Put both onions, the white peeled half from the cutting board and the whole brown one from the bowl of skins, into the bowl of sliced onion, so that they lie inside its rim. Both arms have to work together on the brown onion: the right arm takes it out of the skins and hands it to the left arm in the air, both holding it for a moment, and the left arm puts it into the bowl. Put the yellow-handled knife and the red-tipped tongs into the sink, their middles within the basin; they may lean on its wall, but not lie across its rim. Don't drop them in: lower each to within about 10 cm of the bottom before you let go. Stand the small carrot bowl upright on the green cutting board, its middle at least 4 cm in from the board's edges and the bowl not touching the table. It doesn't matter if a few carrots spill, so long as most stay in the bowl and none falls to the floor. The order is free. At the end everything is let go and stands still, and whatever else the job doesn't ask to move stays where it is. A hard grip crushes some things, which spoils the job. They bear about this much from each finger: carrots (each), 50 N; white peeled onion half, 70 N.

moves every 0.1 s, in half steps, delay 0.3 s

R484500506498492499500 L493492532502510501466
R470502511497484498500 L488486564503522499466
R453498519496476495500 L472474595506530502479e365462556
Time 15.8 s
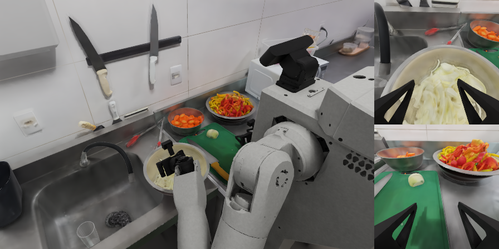C538 R577715504449538577583499556089e661702370 L474696434457560567583498555089e508694295

R447500522495474494500 L462464605507534505500e343444563
R441498525495472494500 L456468618505538506500e341432578
R442496528496472495500 L458474633504544505500e347430597
R443498527496472495500 L453482650499544504500e353430620
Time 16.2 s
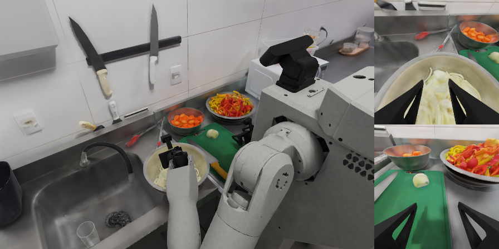C538 R568716506440542568574498567089e662704380 L472694446468559574591497541054e495691302

R445498528495472494500 L449490666495548504500e357428642
R453498523496476495500 L445506680489550502500e362426667
R460496523498480496500 L439520696483552503500e368420691
R479496513499488497500 L433538708476552503500e373414714
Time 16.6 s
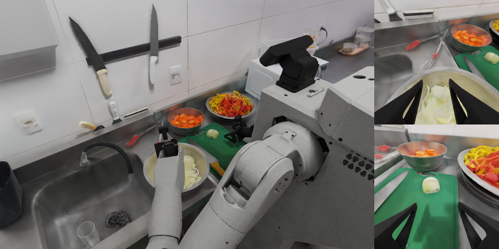C538 R556717510429548552559499581089e663707397 L470693460481559578597498526054e479684312

R495500504 L428554722471554504500e378408739
R503504499 L427560724466552504500e386400749
R504504498 L425566727463552504500e395392760
R504502498 L427552702467546506500e409398733
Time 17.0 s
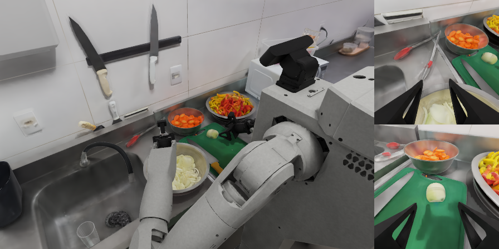C538 R550716513426549545551499586089e663707409 L468696472490561579599498515054e471681322

L435542676471540507500e421406708
L438530651474534506500e432412678
L442518625478528507500e442422652
L447508602484522506500e453432625
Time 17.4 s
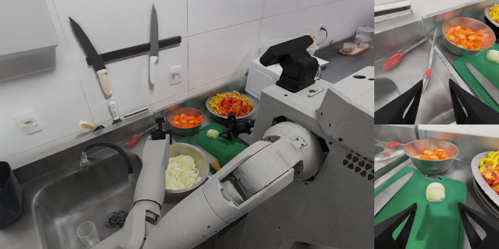C538 R551716513426550545551499586089e663707409 L465702485499567575600498503054e464677337

L455500581487516505500e464444599
L467492560492510504500e475458572
L477488540496506502500e486472546
L493484522
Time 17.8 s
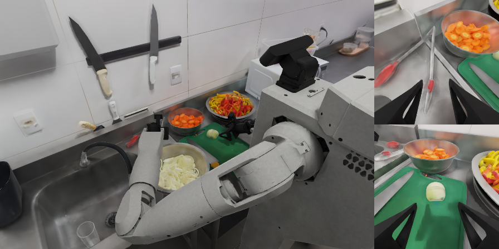C538 R551716513426550545551499586089e663707408 L462706495505571570600499494054e460672348

L505494506
L511504502
L511506502
L511504502
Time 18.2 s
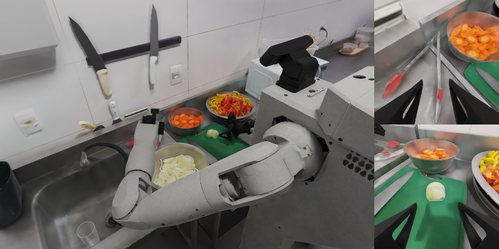C538 R551716513426550545551499586089e663707408 L456703501505573568600501492054e456667356

L509504501
L506502502
hold
hold
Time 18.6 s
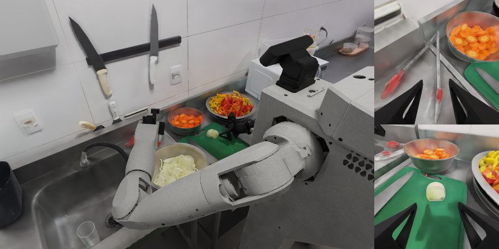C538 R551716513426550545551499586089e663707408 L457704501505573568600501491054e457667356

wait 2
R479514510 L503526514
R456528518 L505552528500502500500
R445530528 L511568534
R444522532 L514562533
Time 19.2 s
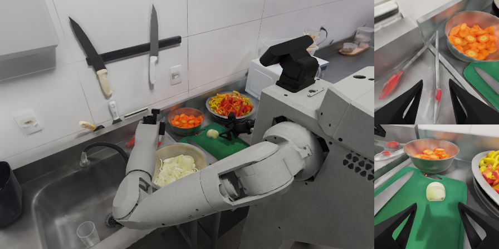C538 R551717513426550545551499586089e662707409 L457704502506573568600501491054e457668357

R454518529 L507546529e504496529
R461516525 L501540523e500492524
R470510519 L494520520
R500500500 L500500500500500500500
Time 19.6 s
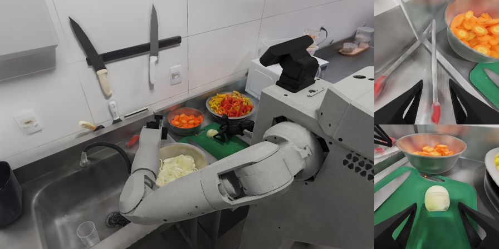C538 R542723517426550544551499586089e656709413 L461718507508574567599500489054e460670362

R500500500 L500500500500500500500
R497506498 L512494503
R495502504 L498498503
R497496505 L494498501
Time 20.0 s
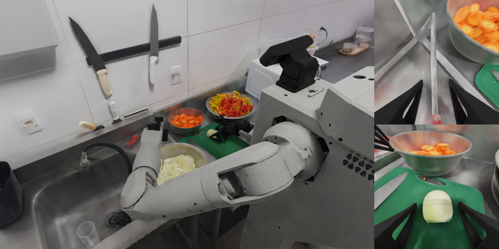C538 R538725519426550544551499586089e652709416 L461722508508574567599500489054e461670364

R498494503 L497498501
R498494503 L497498501
R498496503 L497498501
R494496505 L492500504497500501500
R491496506 L489500509493498503500
R490496508 L487500513493498503500
R490500508 L490496515495500504500
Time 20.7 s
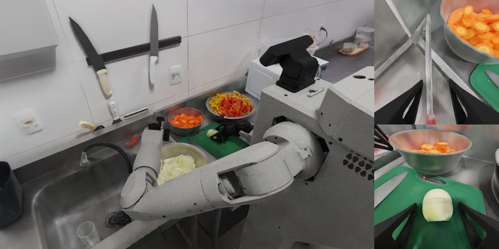C538 R538726519426550544551499586089e652709415 L462722508509574567599498488054e460670365

R491500506 L491500513493500503500e490476525
R491500506 L489500512492498502500e488474525
R495500504500500500460 L490496510496500502460
R496500502498500499460 L497496505499500502460
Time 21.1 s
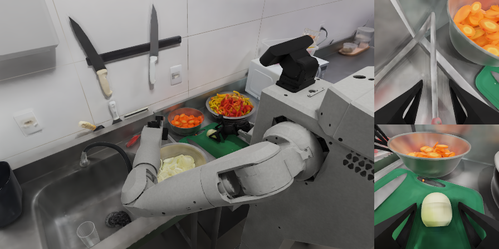C538 R537725520426550545551499586089e651710416 L460723510507577563599500489054e460668368

R498502499498500499460 L500502500500500500460
R500500500500502500460 L501504498500500500480
R500502500500500500460 L501504498500500500491
R499502497500500500460 L502504497498500499492
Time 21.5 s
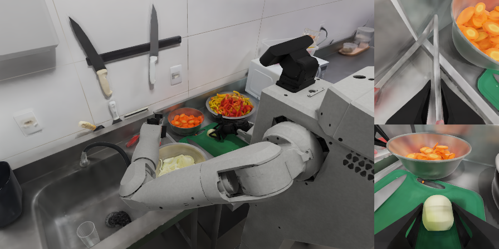C538 R536725521426550545551499586062e650710417 L458721512506578562599500489015e459665371

L501504498498500499492
R501474498 L492482480500502500492
R498446499 L481458460500504500492
R492422494502496504490 L477432453500506500492
R485408494506494509490 L462416457
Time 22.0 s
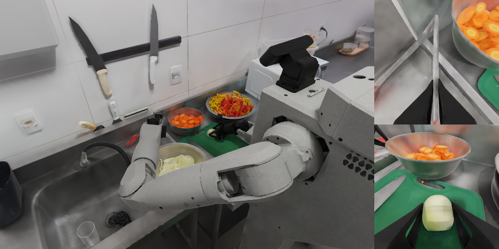C538 R536725521426550545551499586062e649710417 L459721512506578562599500489010e458665370

R478398493507490512490 L461388469504502505492e452434460
R476396489508488513490 L472370474505506503492e450422463
R486432495506494509490 L474384485505504503492
R494470501 L474416492505500503492
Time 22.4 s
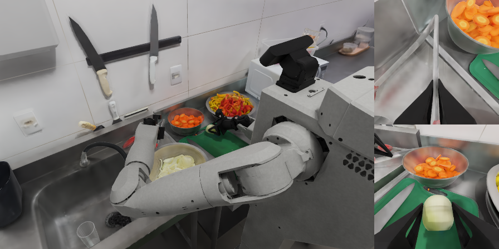C538 R532710518423547542548500588062e649710419 L457711500510580559599498485010e452659361

R500494500e509498508 L485450494
Re512496508 L497466493e481462492
R505500503 L502470497e480456494
L493460503
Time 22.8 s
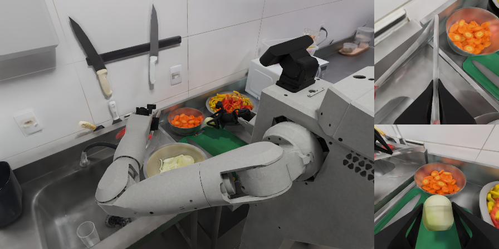C538 R530700517419542542546500589062e648709422 L451694497509580560599500484010e446649356

L480446508508500503492
L484454506508500503492
L493470500e486466495
L498476499e485462497
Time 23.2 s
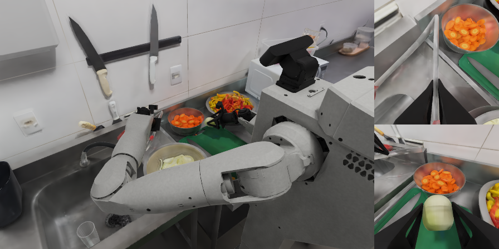C538 R531700518420542542546499589062e649709422 L454695496512581558598498483010e445645356

L492466504
L488464511
Re507498507 L493474510
Re507498507 L498486506
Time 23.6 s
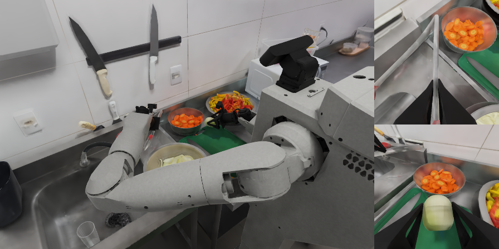C538 R531700518420542542546499589062e650709423 L454692494512580558598498482010e443641354

L499490504
L498492503
L498492503
L499496502
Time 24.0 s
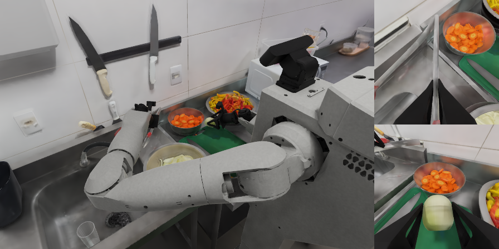C538 R531700518420542542546499589062e650709423 L453690495511579560598499482010e442640355

hold
hold
hold
R491494482502492504490 L489486470494508501492
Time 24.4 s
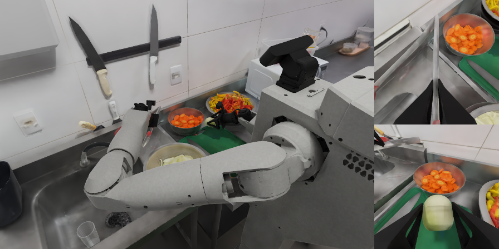C538 R531700518420542542546499589062e651708423 L453689496511579560598500482010e442639354

R483488464504484505490 L476470443492516502492
R478486447504476505490 L454448418489518505492
R477480438504474508490 L438436409490518508492
R476478435506472509490 L440434403490520508492e482418427
R476480433506472509490 L446436402491522506492e488424429
R476480433506472509490 L443434398491522506492e493432425
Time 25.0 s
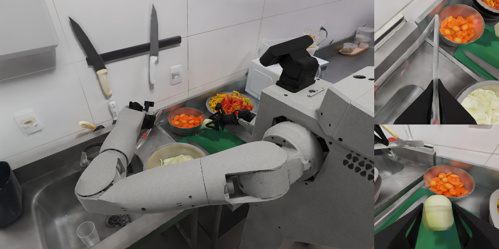C538 R527698510413538532535499594062e653708425 L450684484518583553595499470010e440632347

R476478435506474509490 L438434392489520505492e500444422
R475476434507472507490 L426436399491510506492
R473474433507472507490 L419446406494502505492
R471472432507472507490 L423466407492498502492
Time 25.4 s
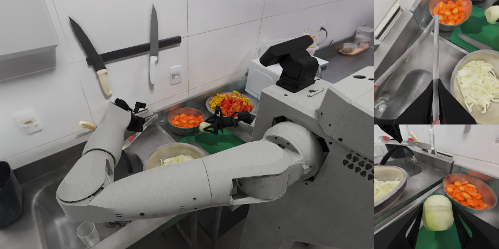C538 R521694496406531515515497599061e657706427 L442674465524587543589498455010e438619334

R468472430508472506490 L422474408493494500492
R466474426511472502490 L416482411494488501492
R464472425511472502490 L413484411494484501492
R463470426511474498490 L408486415494478501492
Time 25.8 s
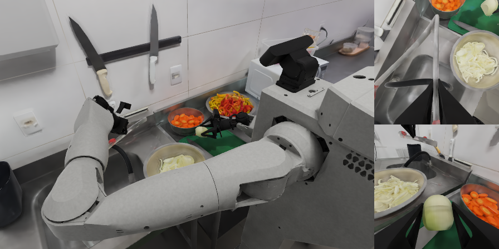C538 R515690481404526497495493600061e658705430 L428664447523590538588498452010e439613320

R462472428511476495490 L407490420496476499492
R462472428511480491490 L407500420494474498492
R459474429513482487490 L404506420494472498492
R457476427514482483490 L405518423494472498492
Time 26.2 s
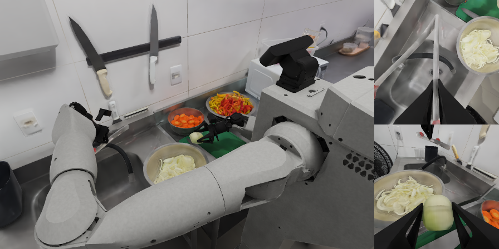C538 R507686463407529477473487595061e654704438 L408661428517591537593497463010e442612309

R455476431515484481490 L405528426491474499492
R454482437514486483490 L416556438486480495492
R457488439512486482490 L427578450483486493492
R464510454508488481490 L454602478480496494492
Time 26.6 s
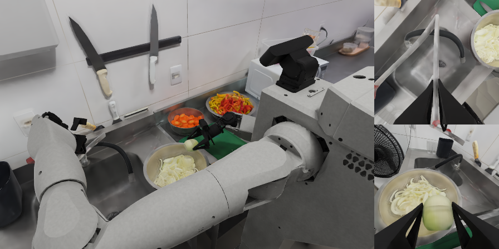C538 R501685449414542470460484590061e646703445 L392662415512593536598496479010e443612305

R468526469505490482490 L482620505480506491492e482540570
R479548495500494483490 L507622529481514489492e482548580
R489562509496496485490 L512636535479516488492e482556590
R495560511495498487490 L517660536478516490492e487562597
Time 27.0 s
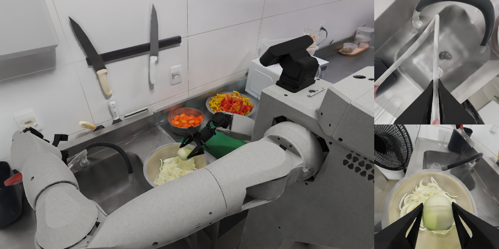C538 R494686436424555464448484584061e634700453 L377676405510596527599493488010e442614309

R498554511495500489490 L531668540482516488492e491566598
R499542504496498492490 L540652544486514488492
R501532503496498495490 L535624541492512490492
R499530504496498495490 L529600539497508493492
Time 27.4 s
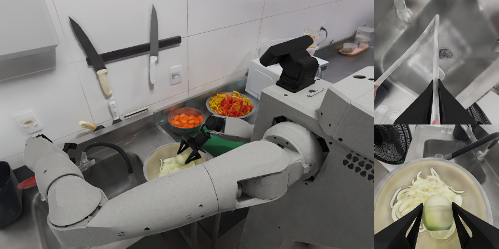C538 R491697438431562462446492584061e631699455 L377695412517597517597487480010e440621323

R499530504496498495490 L520588538502504497492
R501530503497500493490 L525592531503504495492
R499528504497500493490 L531594533503504495492
R499516502498500496529 L533598530503502495492
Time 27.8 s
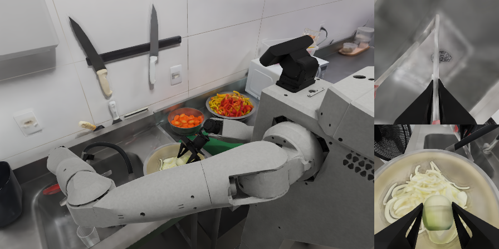C538 R491704439434563459444495583061e631699454 L385719420524597511594480472010e440632337

R497504501498500499529 L537596538506502495492
R498500499500500500526 L538594540509502494492
R498500499500500500507 L536594536508502496492
L536594536508502496492
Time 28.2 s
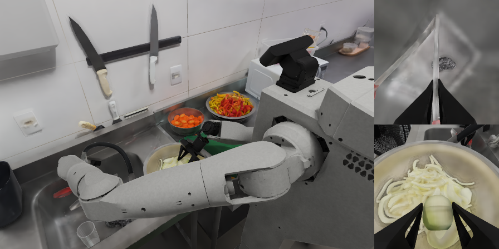C538 R492708440436565458444499583083e631699454 L389738427526595515593480469010e443642347

L537594538508502496492e542570560
L537590535508502496492e546568563
L540590530506502495492
L528558512501500496540
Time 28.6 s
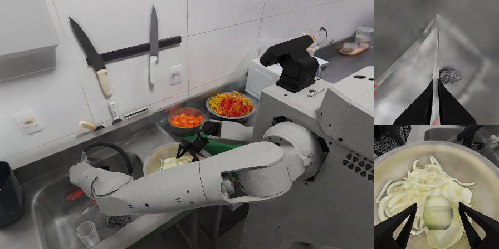C538 R491708439436564458444499583088e631699454 L394754435528593522592480466010e448653357

L517524504499500497540
L504504501498500499533
L491500492497498501513
L498502492
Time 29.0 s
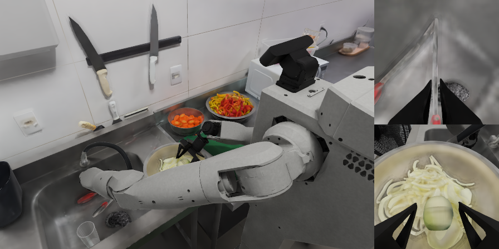C538 R491708439436564458444499583088e631699454 L399766441530592525591480464027e455661366

L505504493
L503504495
L499502497
L501502498
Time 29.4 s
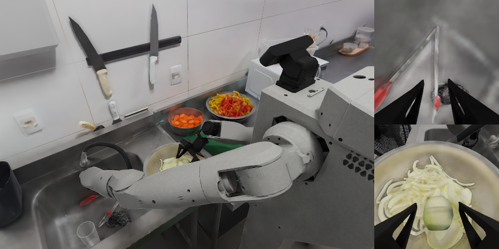C538 R491708439436564458444499583088e631699454 L399765441530592525591481464049e455661366

hold
hold
hold
R511472502501502506500 L500478490503502499500
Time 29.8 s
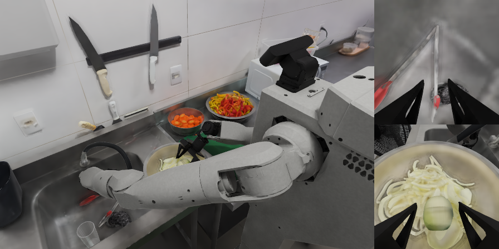C538 R491708439436564458444499583088e631699454 L398765441530592525591480464049e454661366

R511470502 L500468486504502498500
R518456502502502508500 L494450467506502499500
R515474503 L488460468
R526456508502506508500 L490446464506502499500
R519464504500504507500 L493450468506502499500
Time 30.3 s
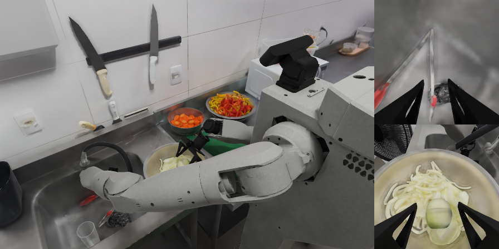C538 R492703439434562458444496583088e632699454 L401761440532591526590479462049e452658360

R529444500500504510500 L500434468509504497500
R518466505501504506500 L498446472506504499500
R537450510502504508500 L496430466508504498500
R528468509501504506500 L493446471
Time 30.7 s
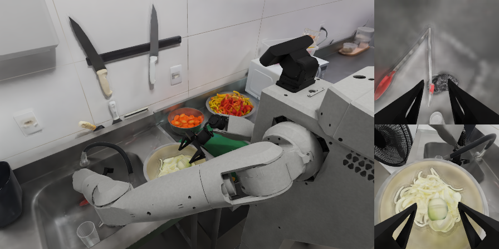C538 R495694440429558461447492584088e635699454 L400752433533590529589480460049e447652347

R543458515502506508500 L496424463508504498500
R563454528500508507500 L502408455506508502500
R554476517 L508428474504508501500
R560486529500504500500 L501418470505506503500
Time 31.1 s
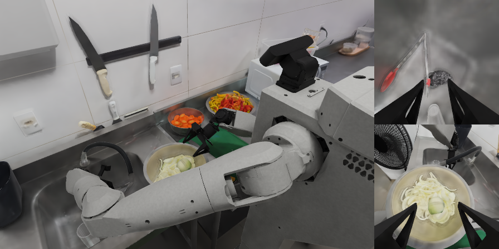C538 R500684442424554464450488586088e640699454 L400740428535588532588480457049e444645335

R576488537500506500500 L518406466504512508507
R594482547499506502500 L545386470504522508507
R600498552499506497500 L545384473501522516500
R598504548496506495500 L546386478501522520500
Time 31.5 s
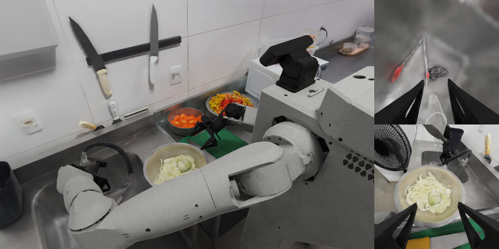C538 R510677448421551467454487588088e650697454 L402725422536587533586483451051e443636323

R597510549496506495500 L566392489498528521500
R598514548496504495500 L571398495494530523500
R597518547497504493500 L585408507496532524500
R597520547497506493500e603442491 L591414509496534524500
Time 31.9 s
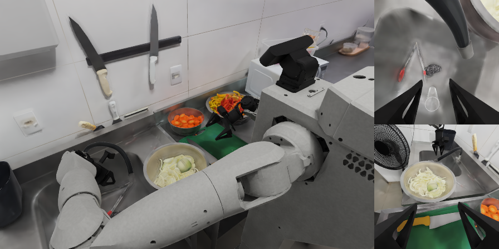C538 R531674461419550471460488591088e671691453 L414701416531592525577492436055e444624309

R595518548497504493500e599438490 L598426506497534522500
R597522549497504491500 L603432509499536519500
R597520549497504491500 L605444509499538516500
R595522548497504491500 L609450511499538516500e498506511
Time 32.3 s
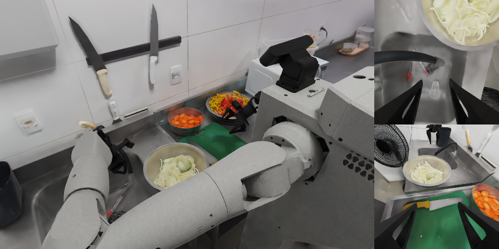C538 R547674471419551472462490592088e687684451 L430687418521596516562500422055e444619305

R595524548497504491500 L615458513500538514500e495512518
R595522548497504491500 L626470511499542512500
R595522548495504489500 L642488508497546508500
R595522548495504489500 L630488511500542507500
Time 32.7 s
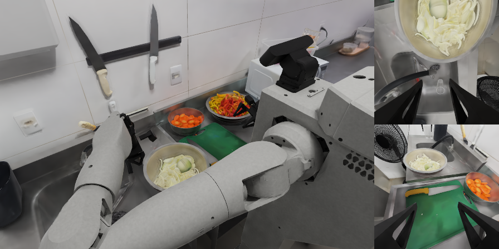C538 R565675482420554475465492593088e702673447 L448674420512599512541507409055e444618305

R594522550497504491500 L621484517502542508500
R593520549497504491500 L621484517502542508500
R592520550498504489500 L622492520503544507500
R590518552500504490500 L621496522503544507500
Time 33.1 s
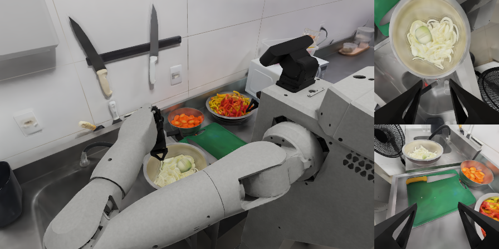C538 R584677493422558476467494594088e711666442 L473671421508599508514507401055e442621312

R590518552500504490500 L617504524502542508500
R592518553500504490500 L616510526502542508500
R592516553501502488500 L612520528502544508500
R591516555501502488500 L608528530502546508500e503506630
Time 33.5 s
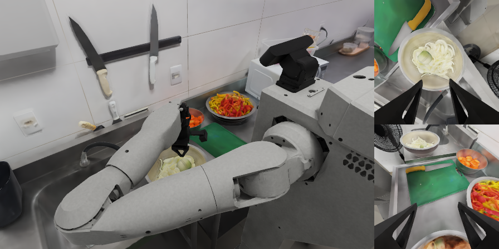C538 R602679504425562478470497595088e716661438 L496670425504600507485507401055e440626328

R590514556502502489500 L603542534500546510500e508498634
R591512555502504489500 L598546540502548511500e515498641
R591512555501504488500 L594566550504550512500e527512642
R591512555501502488500e516460516 L591584555503550514500e538526640
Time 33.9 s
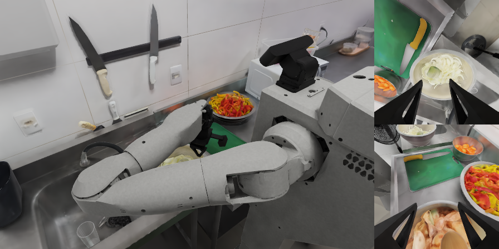C538 R622682517429568480471498596088e719657437 L517677428500600504456503410055e440631351

R590510556501502488500e515456520 L589602554500550514500e550540633
R591510555501502488500 L591610555500552514500e559554627
R578508549502502489500 L586606551499550512500e563560610
R567508543501502491500 L582602546499546509500e564564594
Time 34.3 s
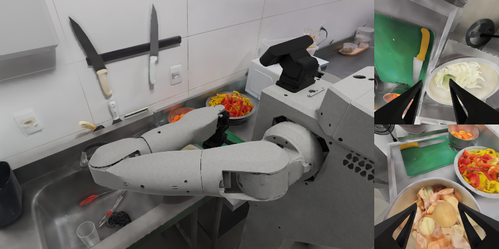C538 R639684527433572483473498596088e721653438 L528686436494600507437502423055e443633369

R536506522 L557568527498528506500e544544559
R510500510 L530528509499512502500
L508504498
L495496504
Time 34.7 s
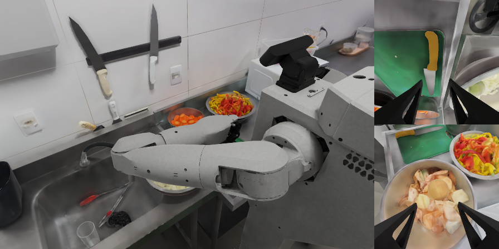C538 R655686537437576485476500597088e722648441 L543705445489599509417496445055e452641386

L496498502
hold
hold
hold
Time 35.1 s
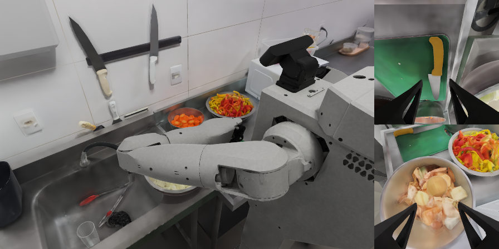C538 R655685537437576485476500597088e722648442 L544706445489599509416496445055e454644389

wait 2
R479522495 L495528497495500504500
R458542491 L491558492491502506500
R465534491 L495550494492502504500e514542490
R470524494 L501550488492502502500e517552482
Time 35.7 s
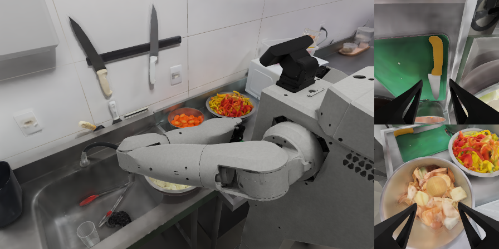C538 R654686537437576485475499597088e722648442 L543706445489599509416496445055e455644389

R466526501 L503556488493500500500
R462536496 L496562492494500501500
R467536492 L496556495
R477522499 L499538497e515546474
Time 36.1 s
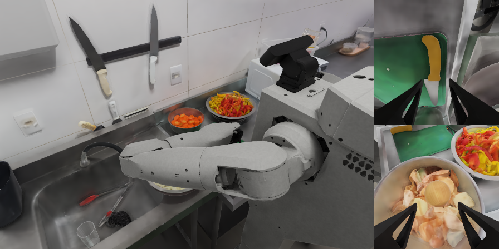C538 R647693535438577484475499597088e721648443 L541715444486599505416490446055e456650387

R483512500 L499528497e516550472
R486508503 L505528489
R487510501 L501530488
R492506502500500500460 L498516496497498501460
